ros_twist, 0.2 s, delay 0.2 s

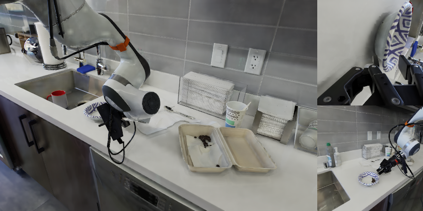R 580 113 50, 30 80 -52, 2 54 84, 37. Camera 28 -468 509, 75 47 -47, 55 -84 3

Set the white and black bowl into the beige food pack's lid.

twist: {linear: {x: 0.013, y: 0.033, z: -0.026}, angular: {x: 0.00, y: 0.02, z: -0.01}}
gripper: {position: 0.025}
